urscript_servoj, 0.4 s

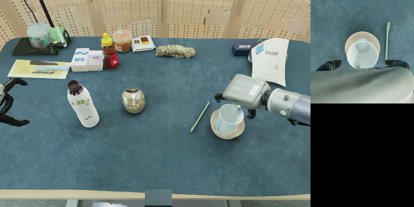R joints 24 -66 37 -101 -117 12 -14, 394 -216 146, 1 0 -100, 56 83 0, 88, tips -17 76 137, -23 150 142, -35 75 101, -46 77 80, -64 76 77. L joints -7 -65 -4 -96 83 84 1, 338 393 204, 48 -51 -72, 87 17 46, 96, tips 5 68 143, 14 154 145, 28 73 100, 37 82 77, 52 86 66. Camera 3 -3 715, 57 4 -82, 6 -100 -1
servoj([0.4275, -1.1578, 0.6486, -1.7584, -2.0477, 0.2043, -0.2406]) # right
rq_move(31) # right
set_thumb([-0.017, 0.076, 0.137]) # right
set_index([-0.023, 0.150, 0.142]) # right
set_middle([-0.035, 0.075, 0.101]) # right
set_ring([-0.046, 0.077, 0.080]) # right
set_little([-0.064, 0.076, 0.077]) # right
servoj([-0.1249, -1.1421, -0.0655, -1.6821, 1.4537, 1.4622, 0.0114]) # left
rq_move(0) # left
set_thumb([0.005, 0.068, 0.143]) # left
set_index([0.014, 0.154, 0.145]) # left
set_middle([0.028, 0.073, 0.100]) # left
set_ring([0.037, 0.082, 0.077]) # left
set_little([0.052, 0.086, 0.066]) # left

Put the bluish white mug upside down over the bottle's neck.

servoj([0.4221, -1.2189, 0.6229, -1.7063, -2.0670, 0.2244, -0.2594]) # right
rq_move(10) # right
